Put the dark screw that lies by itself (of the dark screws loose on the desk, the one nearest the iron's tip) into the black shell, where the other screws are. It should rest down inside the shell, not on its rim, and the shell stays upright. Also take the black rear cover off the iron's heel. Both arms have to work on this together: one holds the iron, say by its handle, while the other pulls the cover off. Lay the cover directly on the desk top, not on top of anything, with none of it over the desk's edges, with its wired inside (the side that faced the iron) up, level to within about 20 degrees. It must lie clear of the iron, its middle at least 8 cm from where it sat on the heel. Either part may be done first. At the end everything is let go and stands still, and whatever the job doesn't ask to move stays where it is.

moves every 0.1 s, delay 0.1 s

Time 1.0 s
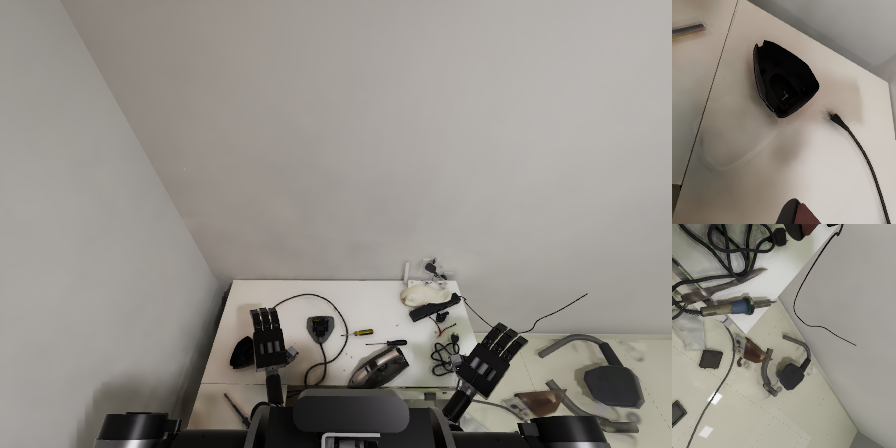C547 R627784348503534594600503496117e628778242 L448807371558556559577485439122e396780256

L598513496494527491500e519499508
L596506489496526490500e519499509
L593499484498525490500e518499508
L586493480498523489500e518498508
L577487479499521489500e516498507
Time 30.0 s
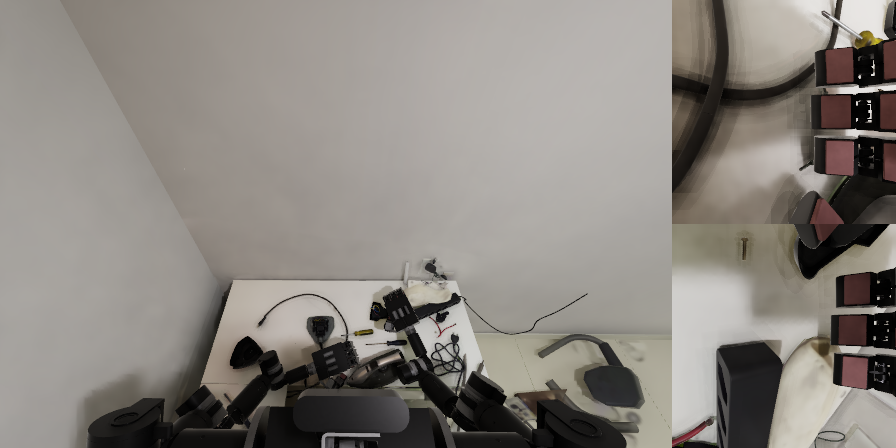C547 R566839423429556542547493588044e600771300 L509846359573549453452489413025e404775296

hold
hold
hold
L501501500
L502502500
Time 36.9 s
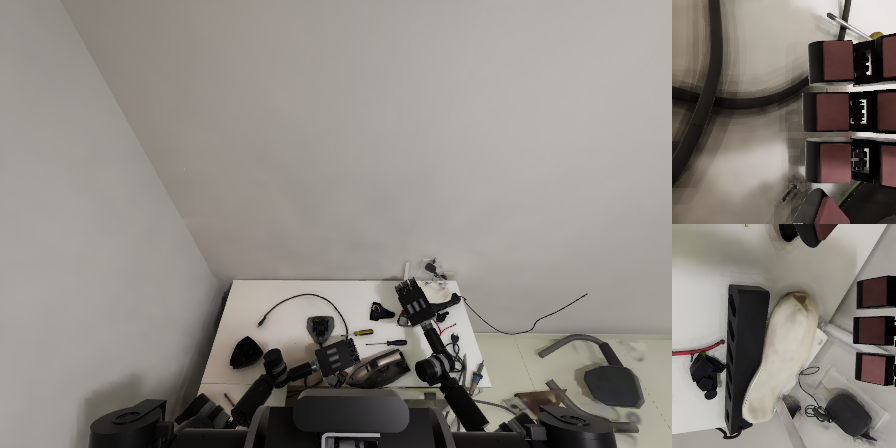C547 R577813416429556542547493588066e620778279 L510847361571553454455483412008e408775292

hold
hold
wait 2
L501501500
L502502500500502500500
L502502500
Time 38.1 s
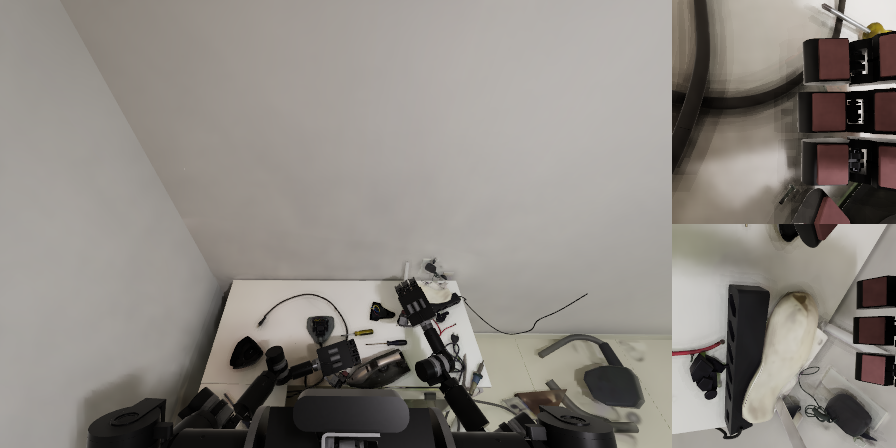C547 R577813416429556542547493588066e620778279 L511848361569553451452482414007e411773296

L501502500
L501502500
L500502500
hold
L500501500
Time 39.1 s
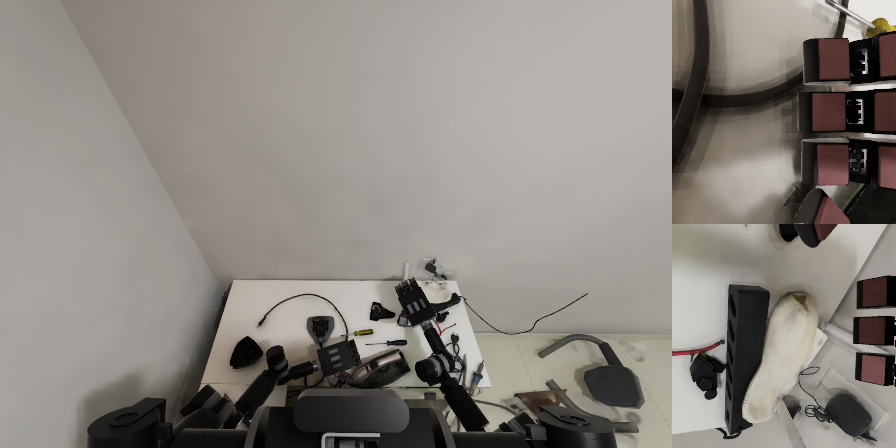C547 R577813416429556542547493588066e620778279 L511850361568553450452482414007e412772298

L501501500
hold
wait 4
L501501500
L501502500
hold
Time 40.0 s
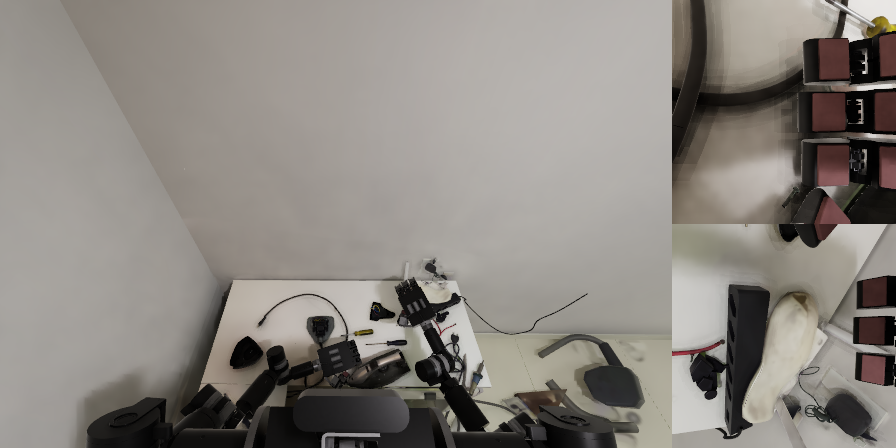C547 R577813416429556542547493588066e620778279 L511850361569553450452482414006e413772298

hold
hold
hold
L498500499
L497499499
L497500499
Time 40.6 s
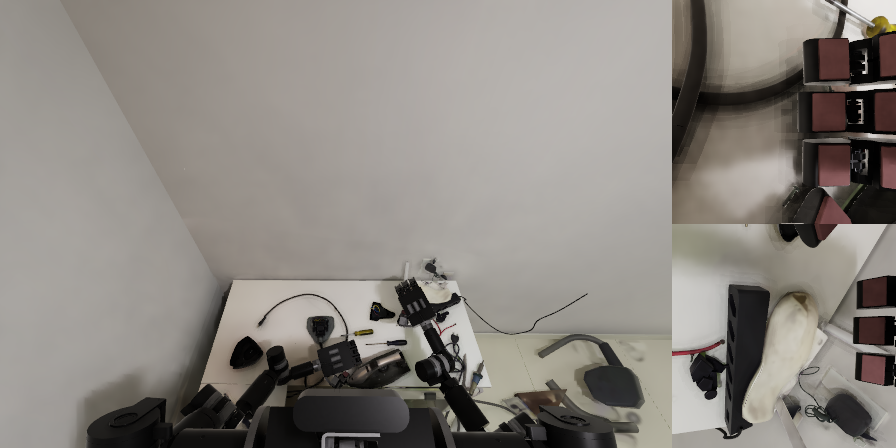C547 R577813416429556542547493588066e620778279 L511850361569553450452483414007e412772298

L497500499
L497501499
L498501499
L498501499
L497501499
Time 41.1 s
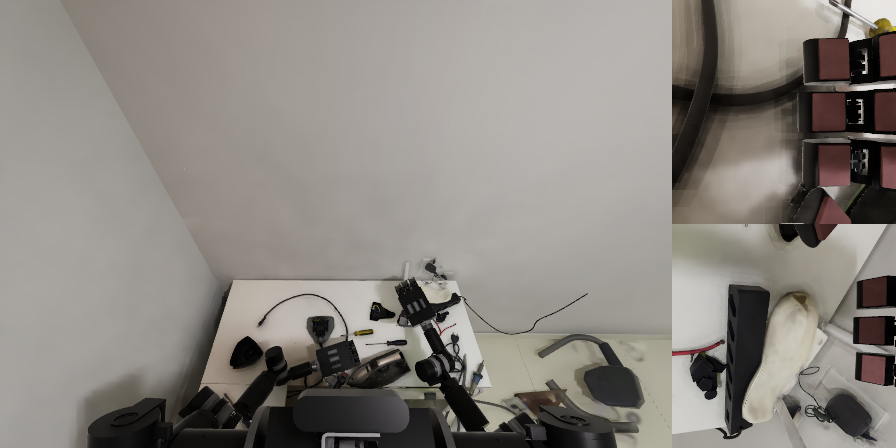C547 R577813416429556542547493588066e620778279 L510850360569553451452483414007e411773297

L498500499
L498500499
L497501499
L497501499
L498501499
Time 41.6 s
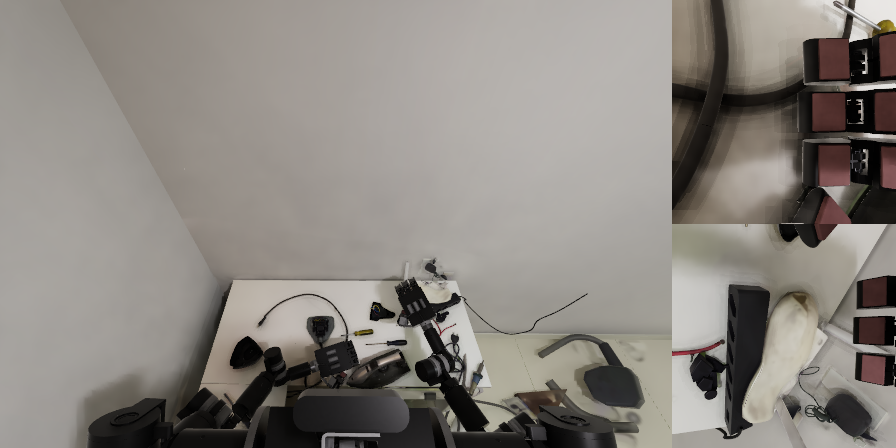C547 R577813416429556542547493588066e620778279 L508850360569553450452483414007e409774296

L498501499
hold
L500502500
hold
hold
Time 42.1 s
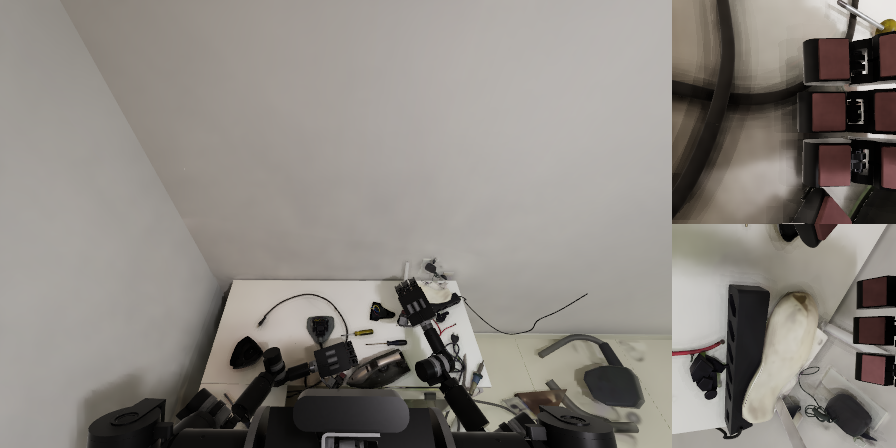C547 R577813416429556542547493588066e620778279 L508850360569553450452482414006e409774296

hold
hold
L500500499
L500500498
L501501497
L501501497
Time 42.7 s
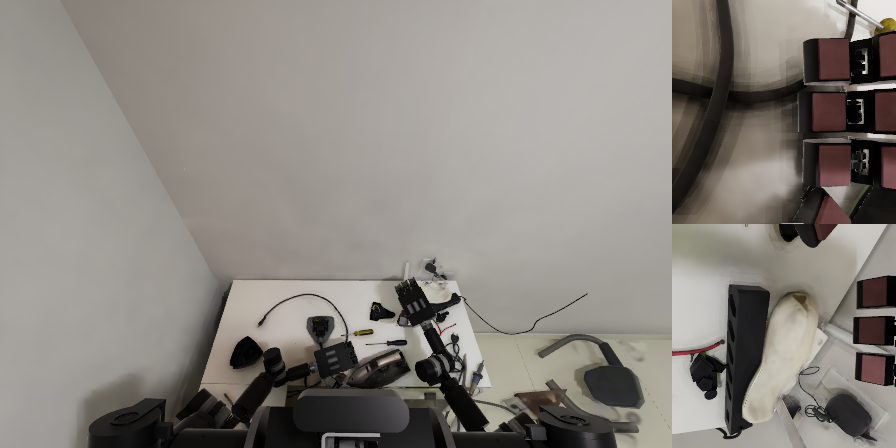C547 R577813416429556542547493588066e620778279 L508850359569553451452483414007e409774295

L500499499
L500497500
L500495500
L500493499
L500496499
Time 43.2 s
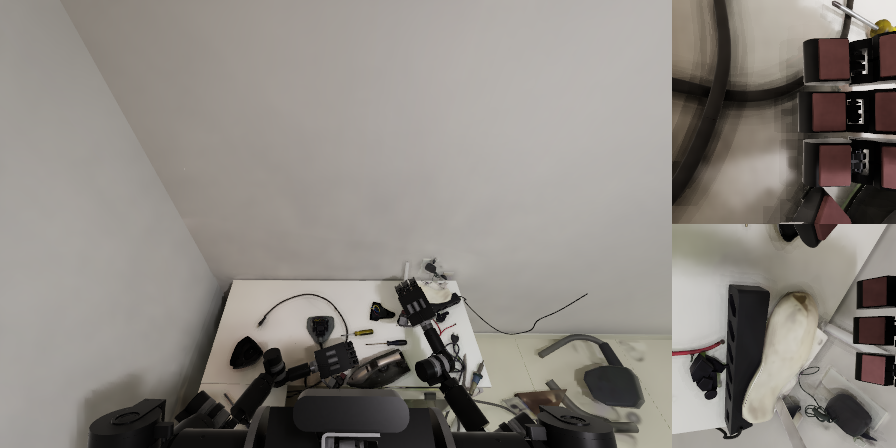C547 R577813416429556542547493588066e620778279 L508848359569553450452482414007e408775294

hold
hold
hold
L498498501
L496495502
L493490503500497501500
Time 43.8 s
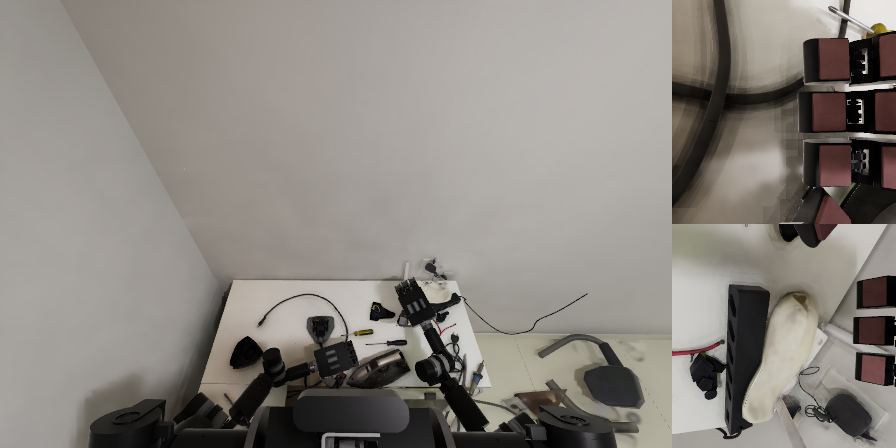C547 R577813416429556542547493588066e620778279 L508847359569553450452482414007e405776291

L490487503500496501500
L485485504501495502500
L481482507501493502500
L473486510500491502500
L466491514500489502500
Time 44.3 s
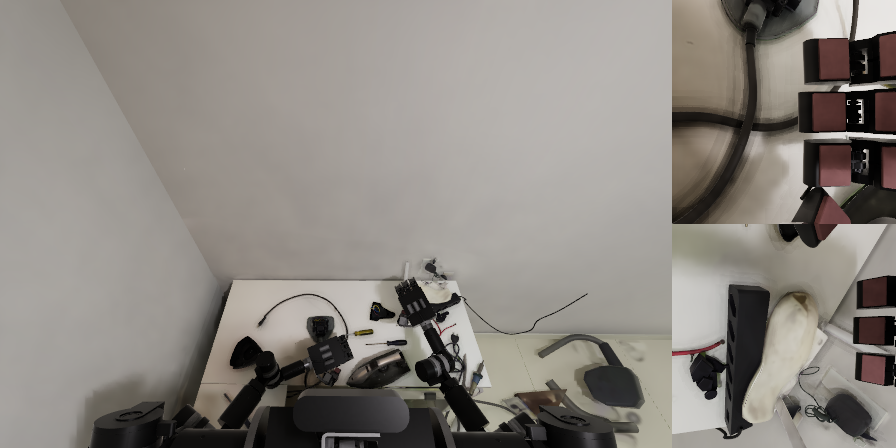C547 R577813416429556542547493588066e620778279 L499838363573555459464481409007e395779283

L460493517501488502500
L456494518500486501500
L454495519500485501500
L455495518500486502500
L456495518500486502500
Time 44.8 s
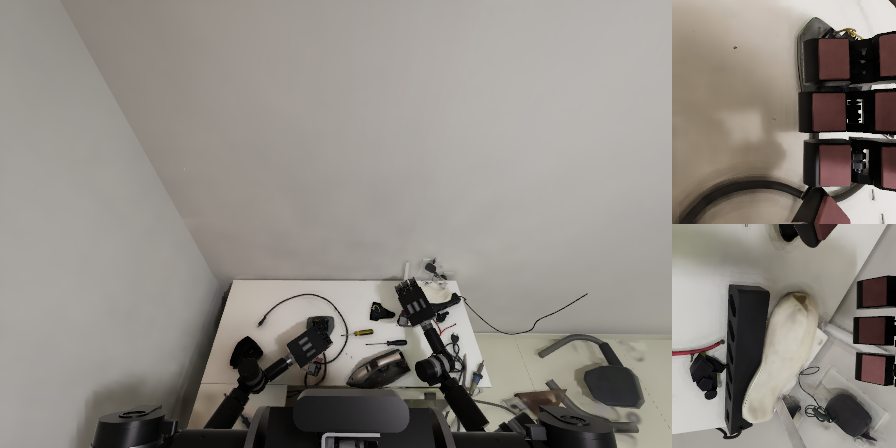C547 R577813416429556542547493588066e620778279 L474834375580558482492480402007e383780274

L455494519501485502500
L455495518501485501500
L455495517500486501500
L454496513499485502500e476496496
L452497511500485503500e482497491
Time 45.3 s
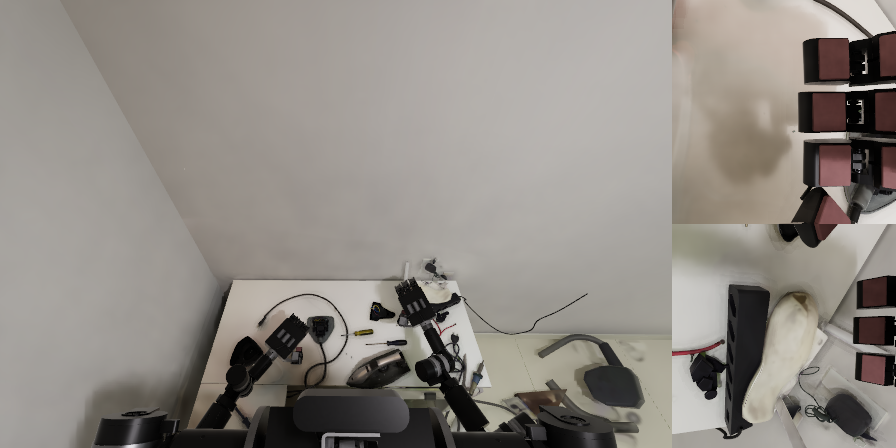C547 R577813416429556542547493588066e620778279 L451832384581559503518481404007e378779268

L452499506500486503500
L451501502501485502500e508500474
L473502499498491501500e514500481
L473501498497492502500
L456502497498486503500
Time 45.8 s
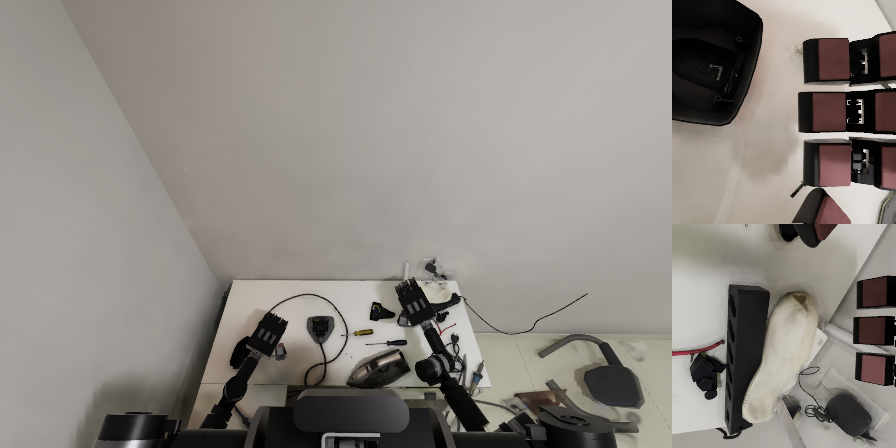C547 R577813416429556542547493588066e620778279 L428832387575563522542481411007e385779257

L452504495498484501500e540496479
L452503497499485502500e536496486
L457503497499485500500
L461502497499487500500
L469508497499490501500
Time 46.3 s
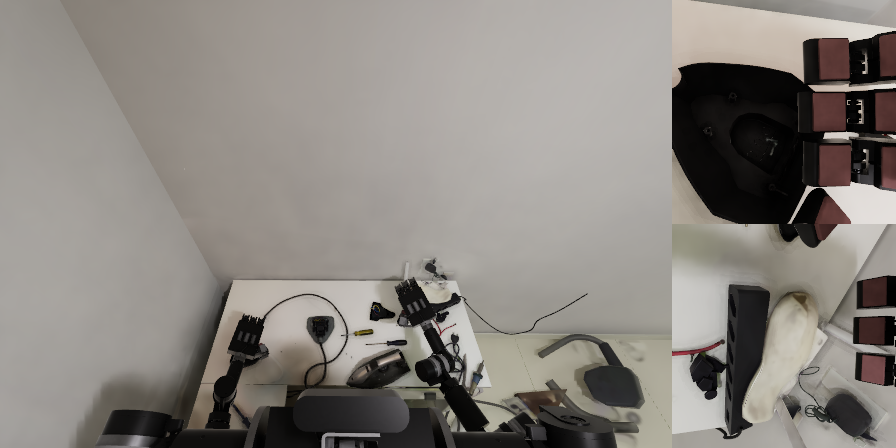C547 R577813416429556542547493588066e620778279 L405833386566565538563481424007e397778250

L475514496499493502500
L484515496500496502500
L490516497
L494513498500499501500
L495508499e493500503
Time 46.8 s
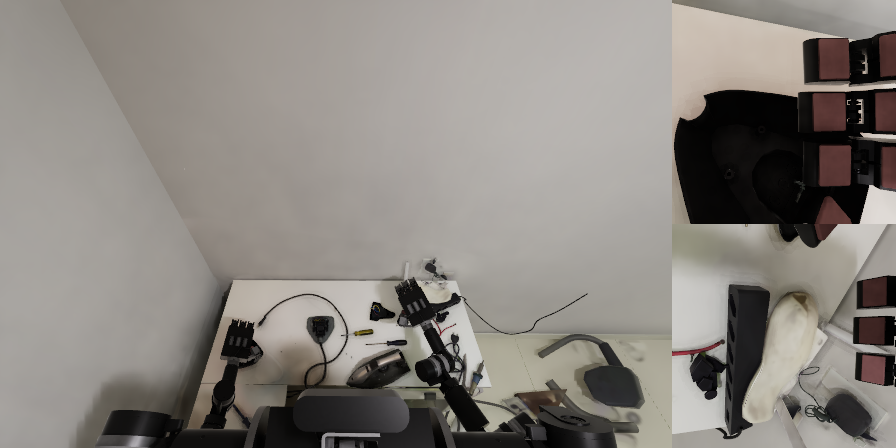C547 R577813416429556542547493588066e620778279 L397841384561567543569483430007e388778250

L499504499e501500501
hold
hold
hold
L501495500500500500495
L501490500500500500495
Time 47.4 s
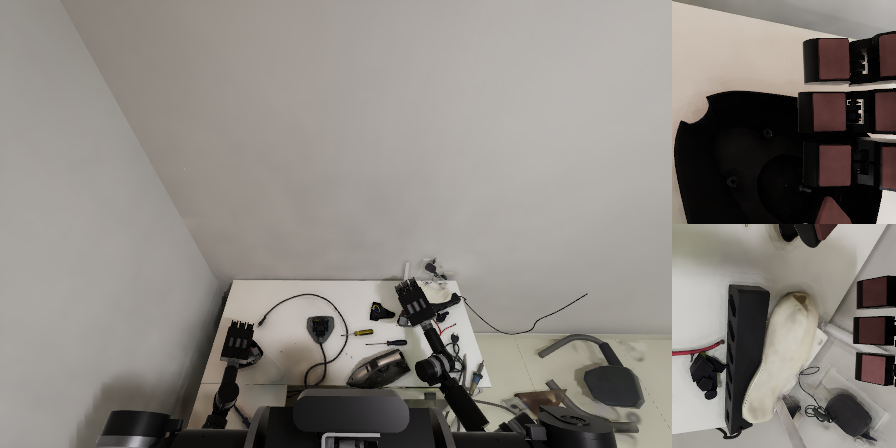C547 R577813416429556542547493588066e620778279 L397840384560567543569483430000e388778250

L504486500
L507482500
L517485499503501497500
L527490499505503495500e467501494
L532495498506505496500
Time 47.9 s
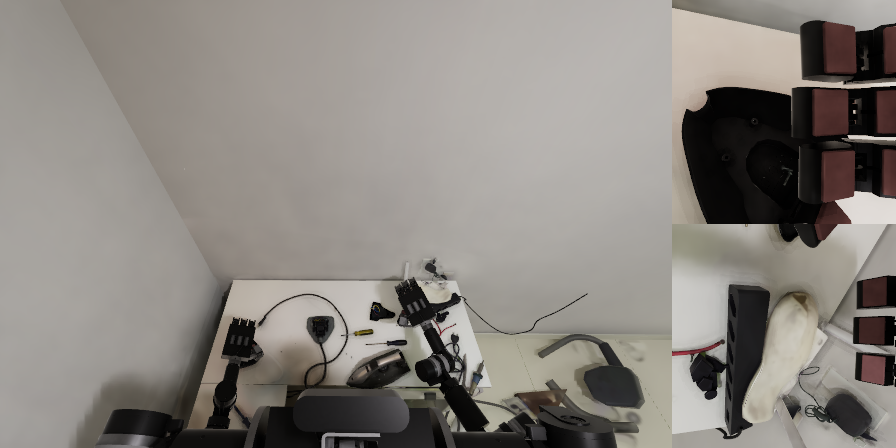C547 R577813416429556542547493588066e620778279 L404833384564563545567483428000e393778249

L535496499507505496500
L535496499507505497500e475501511
L536495499508505497500e487502512
L537498499506507497521
L537501499504510498521
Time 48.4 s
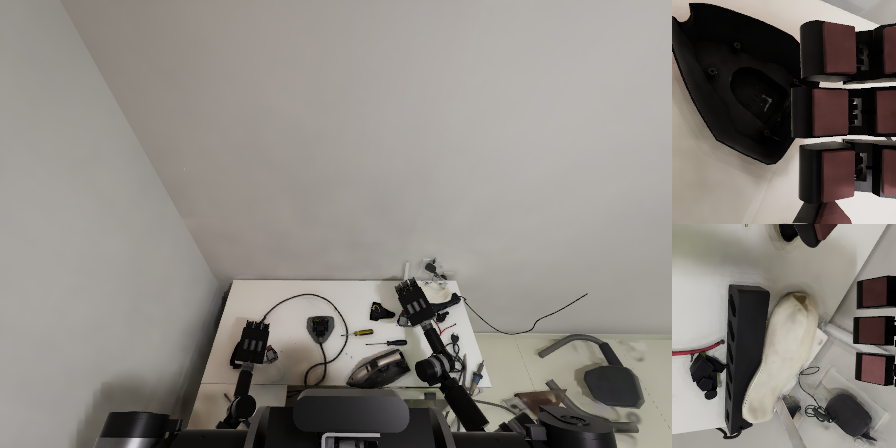C547 R577813416429556542547493588066e620778279 L424831383573551545558487420013e378778254

L531505499503511499510
L526509500501511500500
L518515500500508501500
L512519500500505501500
L507518500
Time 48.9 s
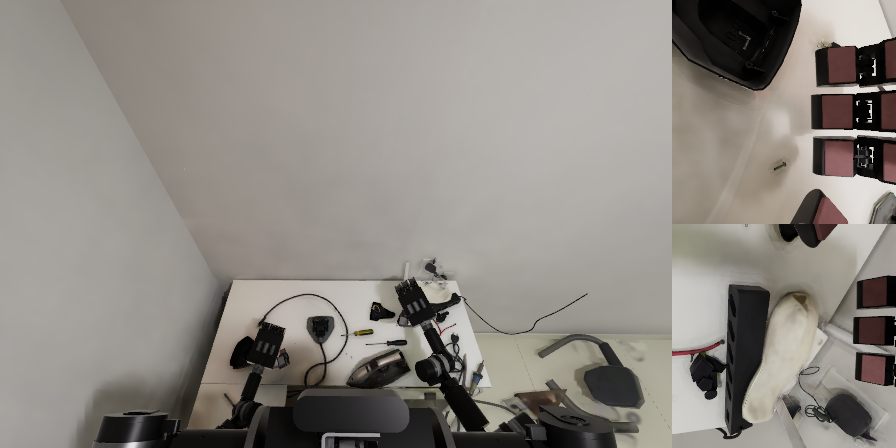C547 R577813416429556542547493588066e620778279 L437838382580549533544488411022e374779263

L503517501
L502513501
L502509500
L501504500
hold
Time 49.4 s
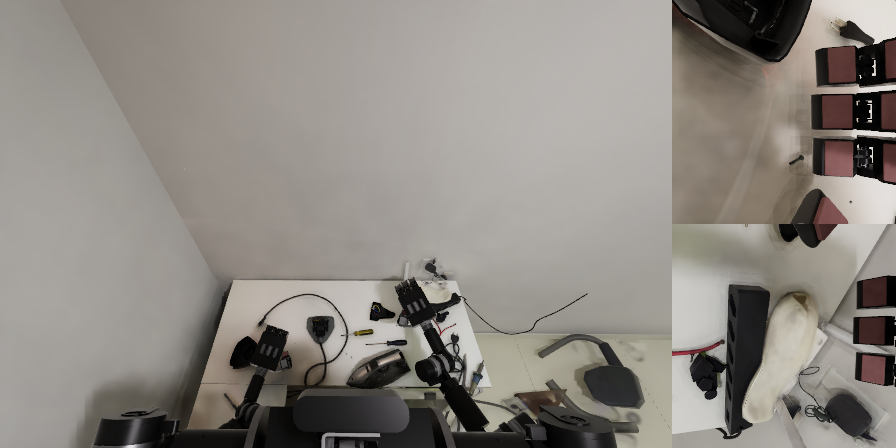C547 R577813416429556542547493588066e620778279 L437843382580549533544488411022e375779267

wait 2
L500501500
L499502501
L499503501
L500503501
L500502501
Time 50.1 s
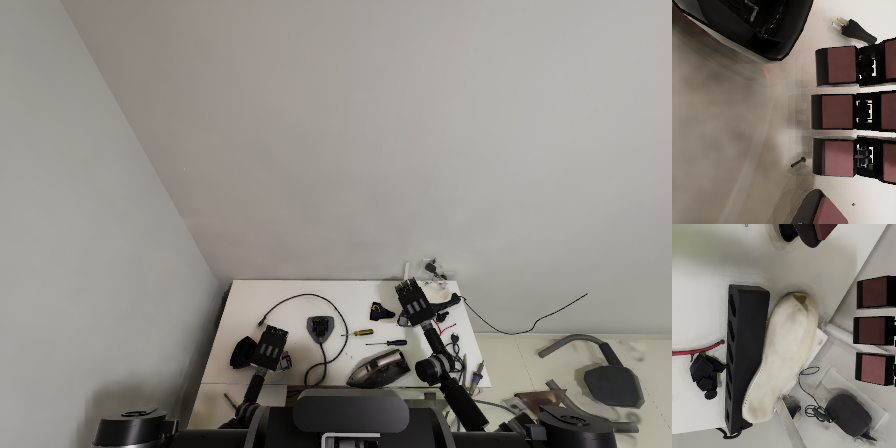C547 R577813416429556542547493588066e620778279 L437844383580549533544488411022e375779268

L499502501
L499502501
L500502501
L500502501e506501498
L500502501e506501497
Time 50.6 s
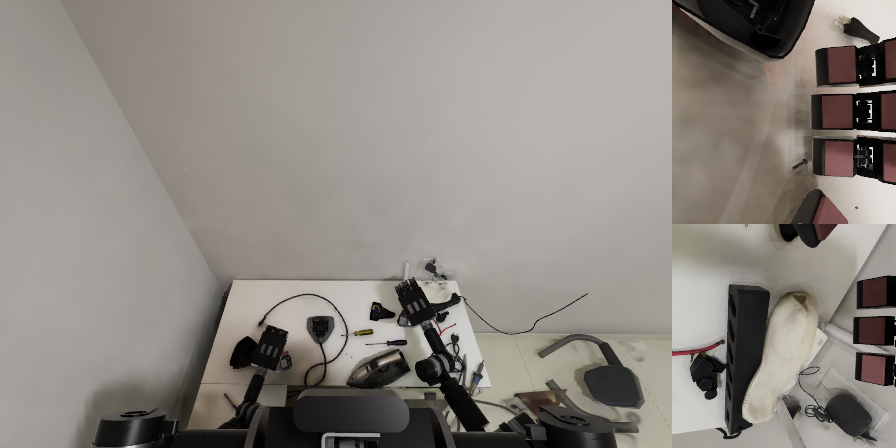C547 R577813416429556542547493588066e620778279 L437845383580549533544489411022e376780268

L499503500
L500503500
L500503500
L500501499
hold
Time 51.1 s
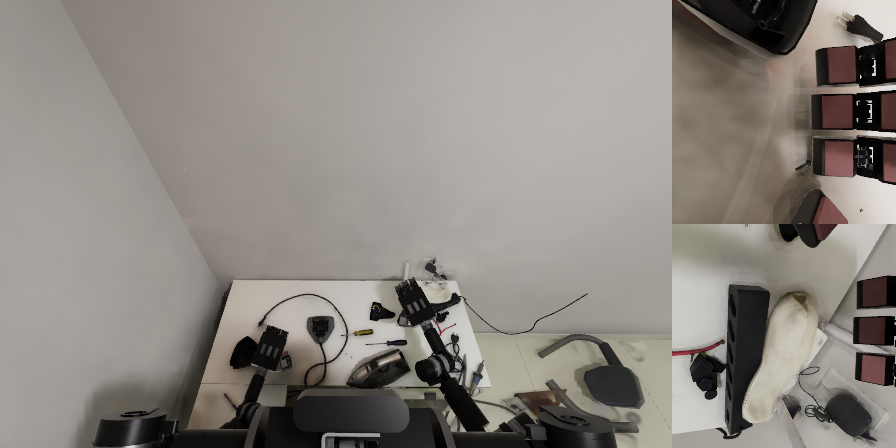C547 R577813416429556542547493588066e620778279 L437846383580549533544489411022e377780268

hold
hold
hold
L500501501
L501502501
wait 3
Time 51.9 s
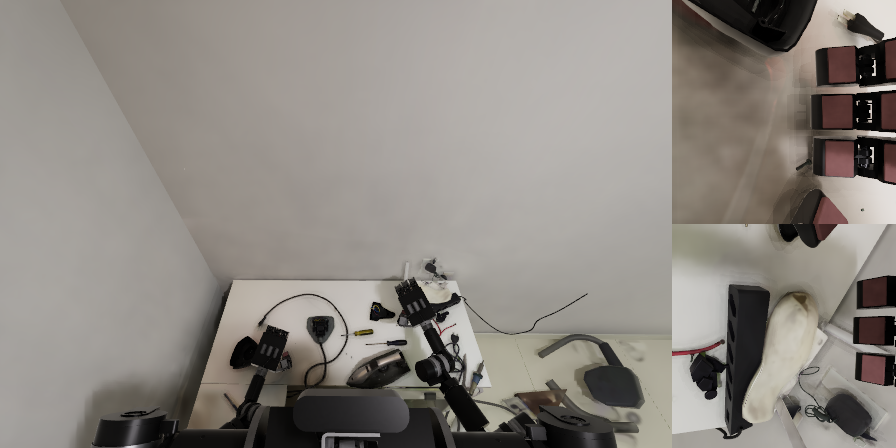C547 R577813416429556542547493588066e620778279 L437847383580549533544489411022e379780268

hold
L501501499500499500500
L503502497500497500500
L504502496500495500500
L505501496500494499500
L505500496500494499500
L504500496500494500500
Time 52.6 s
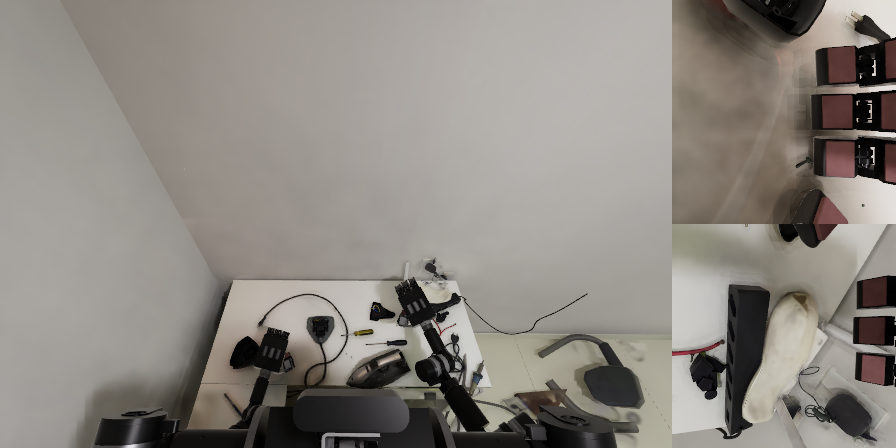C547 R577813416429556542547493588066e620778279 L439847382577549540551489415022e384781266

L504501496500493500500
L504501496500493500500
L505501496500493500500
L505500496500493499500
L504500496500492499500
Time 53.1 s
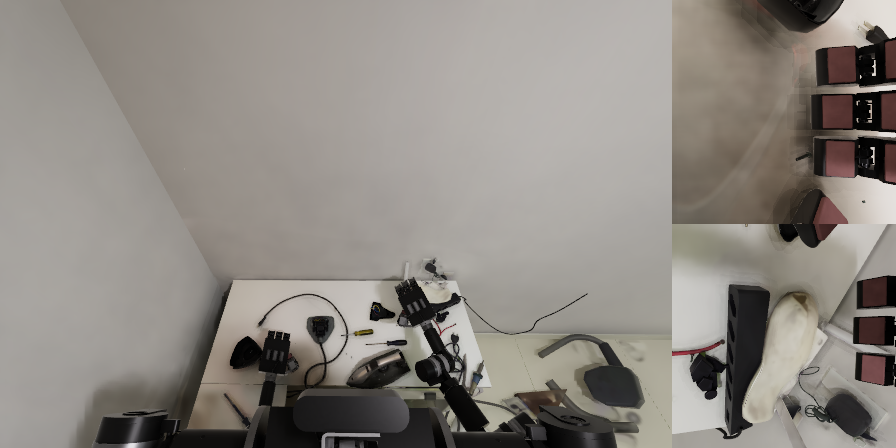C547 R577813416429556542547493588066e620778279 L441847380571549551563489423022e395781263

L504501496499492500500
L505501496499492500500
L504500496500492500500
L503498497500496500500
L502495499
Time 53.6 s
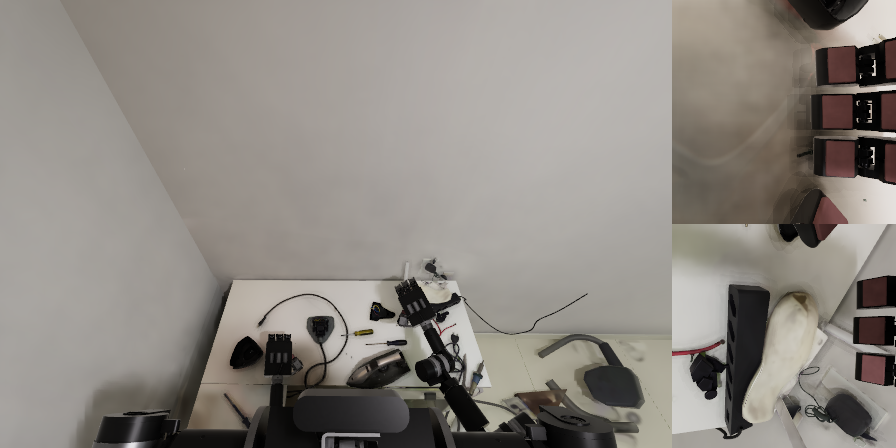C547 R577813416429556542547493588066e620778279 L442846378565549558571489431022e400780261

L501493501500506500492
L502493502500512500492
L499497503499513500500
L498500504498512501500
L498501504498508501500
